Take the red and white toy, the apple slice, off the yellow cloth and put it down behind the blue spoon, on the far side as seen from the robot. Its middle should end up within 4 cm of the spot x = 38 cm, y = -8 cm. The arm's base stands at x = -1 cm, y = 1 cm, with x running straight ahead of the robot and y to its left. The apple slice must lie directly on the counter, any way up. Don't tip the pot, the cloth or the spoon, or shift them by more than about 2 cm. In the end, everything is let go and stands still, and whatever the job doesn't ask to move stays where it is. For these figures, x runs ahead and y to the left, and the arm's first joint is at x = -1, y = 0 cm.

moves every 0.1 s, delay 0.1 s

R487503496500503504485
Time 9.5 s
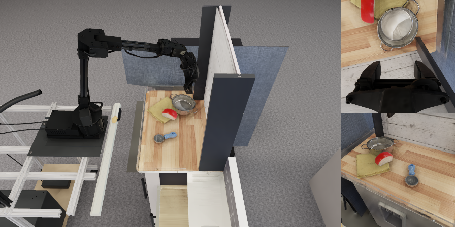C548 R519658422523597504522491597056

R477504492500507506486
R469507490500507506493
R469508490500506504500
R470507490500506504500
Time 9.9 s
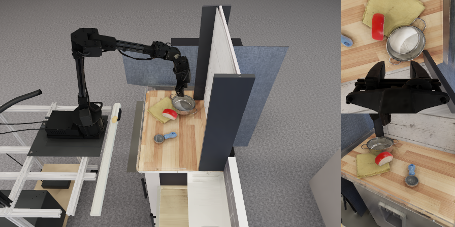C548 R509661420514599502528494596042

R482503494500505501500
R486505495500505501500
R486507495500505502500
R486508495500504502500
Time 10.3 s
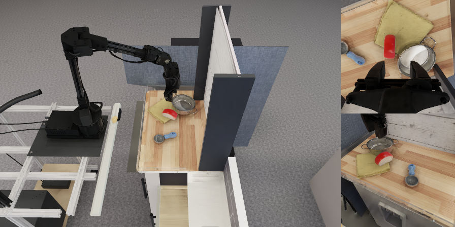C548 R499665417508600500534497594042

R490506496500504501500
R493504497501504500500
R497504498501503500500
R499504497500504501500
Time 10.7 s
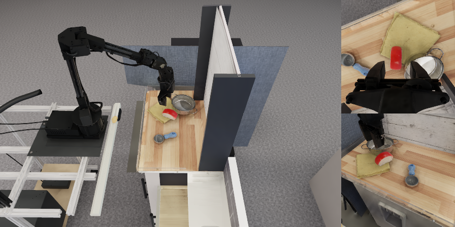C548 R494668416504600500537498593042

R499505498500504501500
R499506498500504502500
R499506499500504502500
R499506499500504502500
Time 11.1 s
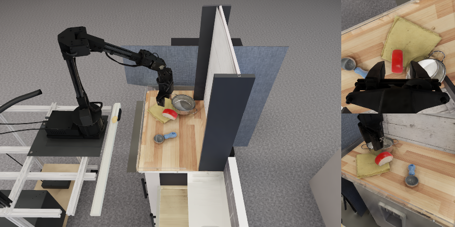C548 R493669416502600500539499592042

R500505498500503501500
R502502498
R502501499
R502501499
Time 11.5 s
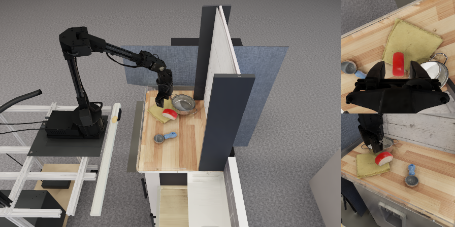C548 R492671416500600500541500591042

R503501499
R503501499
R502501499
R502500499
R501500499
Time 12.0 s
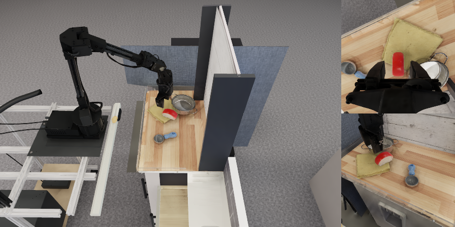C548 R492671416500600501541499591042

hold
hold
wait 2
R501512499
R501521499
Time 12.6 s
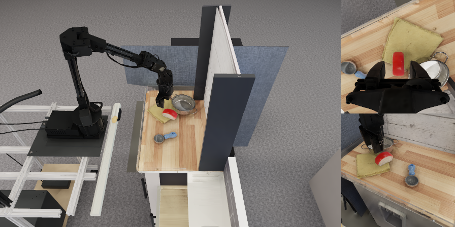C548 R493672416502600501542499591042

R498518498
R498516498
R500515499
R500515498
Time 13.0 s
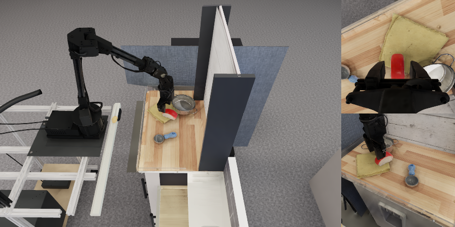C548 R494677416502600501542498591042

R499512499
R499509499
R499506499
R500506499
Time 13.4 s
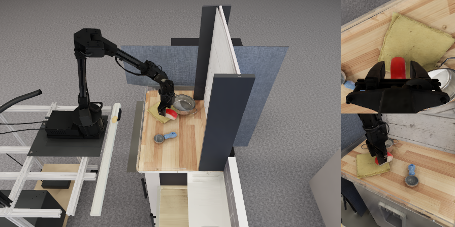C548 R494683415501600501543499590042

R501507499
R500508499
R500507498
R500504499499499501460
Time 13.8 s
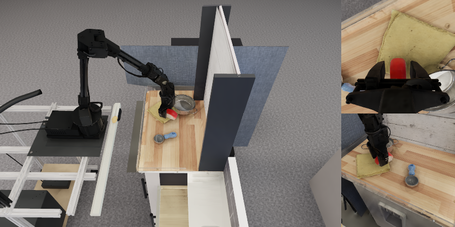C548 R495685415501600501543499590042

R499502499499500501460
R499501500500499501473
R499500500500499501477
R499500500500499500477
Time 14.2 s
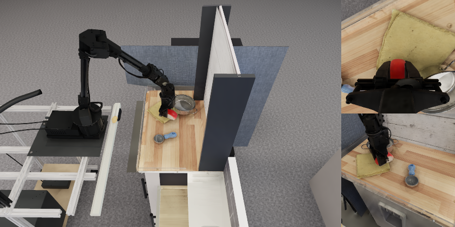C548 R495686415501600501543499590023

R500500500500499500478
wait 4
R502486497
R505473493
R514467477
R527463464501500497490
R528475460501503497490
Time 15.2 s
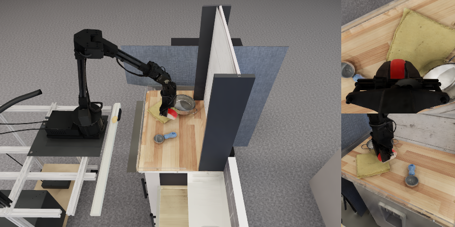C548 R496679409496600499541502591022

R524487463500503497490
R521493466
R514496477
R514502477
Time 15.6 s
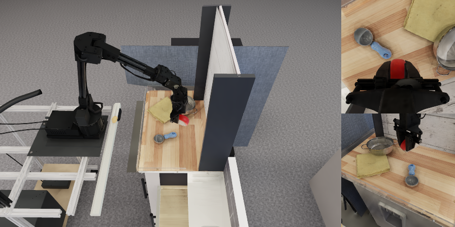C548 R505673395500600500542500591022

R517505474
R519508469
R511506479
R510510482
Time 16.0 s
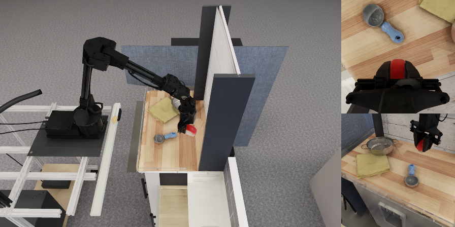C548 R511675385500600499542501591022

R512513482
R512514482
R507509488
R506508493
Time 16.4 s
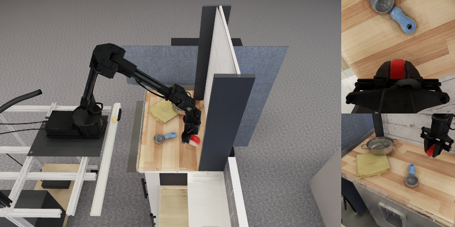C548 R514680379498600500543501590022

R506510494
R506510495
R505508496
R505505497
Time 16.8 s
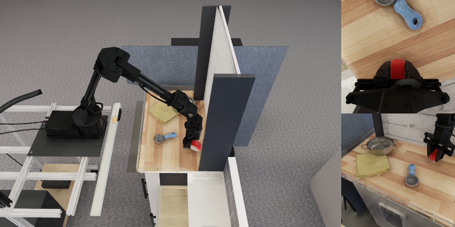C548 R515684377497600500543501590022

R505505498
R504506498
R504506498
R504506499
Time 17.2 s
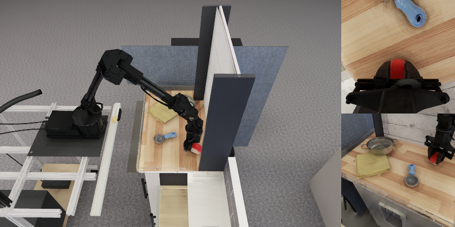C548 R516687376498600500543501590022

R503503499
R502502500
R501502500
R502502500
R502502501
R502502500
hold
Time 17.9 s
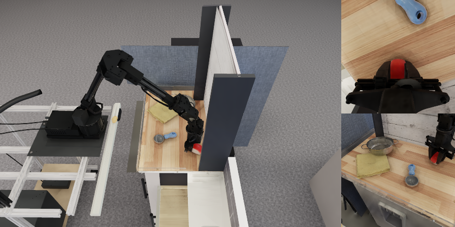C548 R516687376499600500543501590022

hold
hold
hold
R499501500500500500519
R500501500500501500519
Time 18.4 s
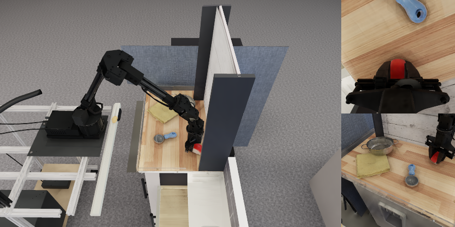C548 R517687376500600500543500590022

R499501500500500501514
R500497501
R500496500
R502495500
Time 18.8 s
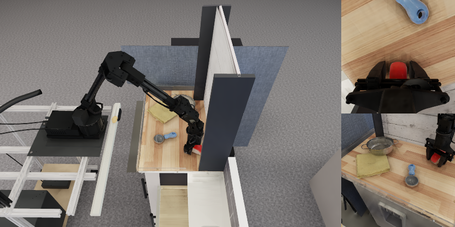C548 R517689376498600500543501590040

R500497500
R500488500
R500478500
R497463501500500499516
R495453501500501498516
R492456502500500498508
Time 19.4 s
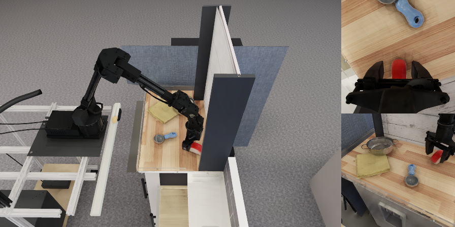C548 R515683376496600501543501590047

R489464503
R492480502
R497492501
R498499501
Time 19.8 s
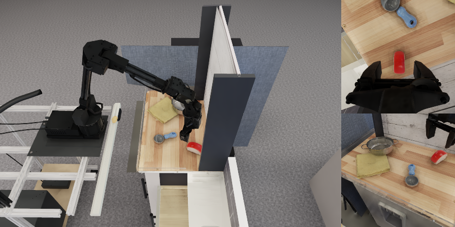C548 R514668377501600500543500590055

R497501501
R497500501
R498501500
R499499501
R498500500
hold
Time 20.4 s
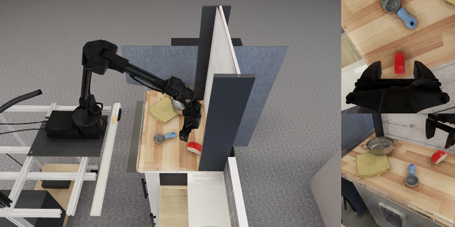C548 R513668377500600500543500590055

hold
hold
hold
hold
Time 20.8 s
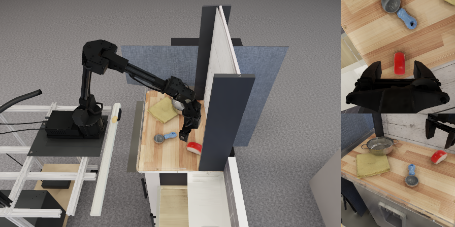C548 R513668377500600500543500590055

hold
hold
hold
hold
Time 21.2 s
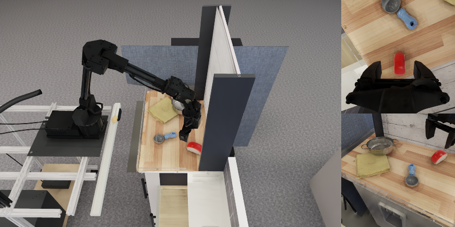C548 R513668377500600500543500590055

hold
hold
hold
hold
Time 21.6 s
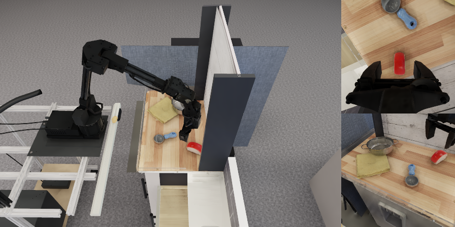C548 R513668377500600500543500590055

done
